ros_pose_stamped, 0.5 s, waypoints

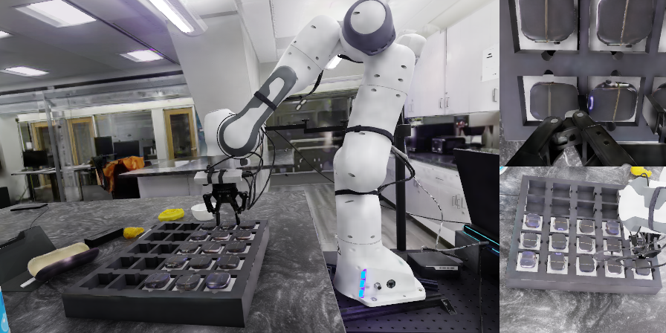R 373 -90 69, 0 -1 -100, 100 -6 0, 56. Camera 197 733 349, 11 -99 -13, -99 -10 -8
pose: {position: {x: 0.3733, y: -0.0899, z: 0.0689}, orientation: {x: 0.728, y: 0.686, z: -0.005, w: 0.002}}
gripper: {position: 0.0563}

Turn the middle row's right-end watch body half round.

pose: {position: {x: 0.3720, y: -0.0919, z: 0.0681}, orientation: {x: 0.724, y: 0.690, z: -0.005, w: 0.001}}
gripper: {position: 0.0538}
